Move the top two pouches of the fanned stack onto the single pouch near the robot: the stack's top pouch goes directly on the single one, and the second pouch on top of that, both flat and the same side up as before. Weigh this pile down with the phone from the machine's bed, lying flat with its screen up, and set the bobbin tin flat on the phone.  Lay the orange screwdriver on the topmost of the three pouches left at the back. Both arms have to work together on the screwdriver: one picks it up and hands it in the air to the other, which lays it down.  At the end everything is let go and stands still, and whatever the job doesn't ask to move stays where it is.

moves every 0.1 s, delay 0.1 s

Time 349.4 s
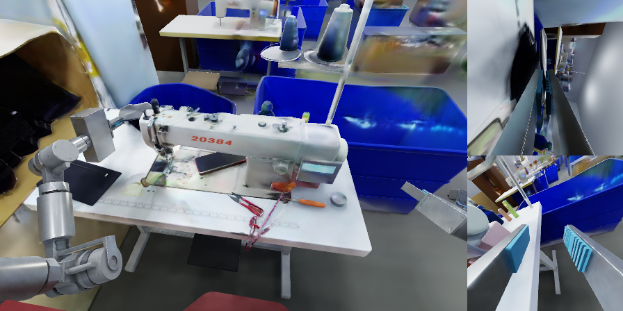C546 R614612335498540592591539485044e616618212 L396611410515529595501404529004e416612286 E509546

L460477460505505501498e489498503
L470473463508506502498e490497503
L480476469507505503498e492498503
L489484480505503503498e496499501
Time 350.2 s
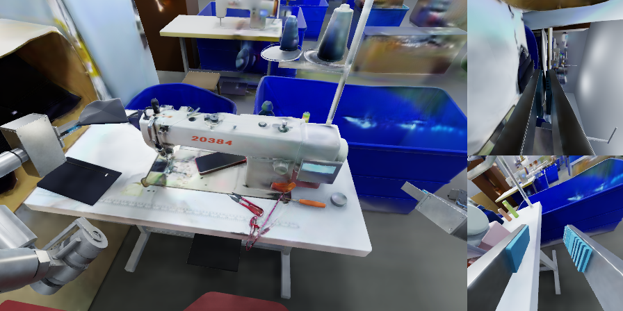C546 R614612335498540592591539485044e616618212 L378599391522520595507402519005e411611287 E509546

hold
L499506495499500499497e501501498
L493521481498500498497e502506490
L487538463497500497497e502512480
L483547447497499496496e503515472
L482546437497498497496e504515468
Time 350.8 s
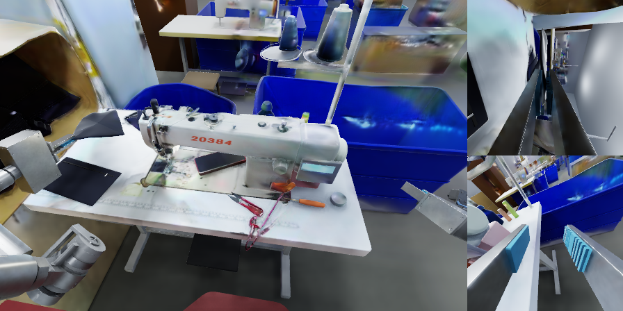C546 R614612335498540592591539485044e616618212 L373609379522521595505402521005e411614282 E509546

L481540433498497499496e504514467
L484529438500497501496e503511470
L488519449501497502496e503508476
L493510468e502505485
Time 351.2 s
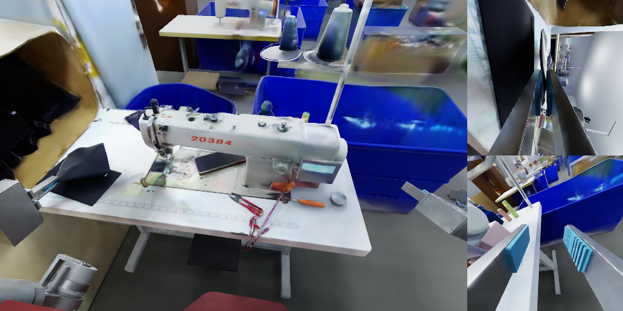C546 R614612335498540592591539485044e616618212 L366625353519523595504403523005e413619270 E509546

L497503488e500502494
L499501498
hold
hold
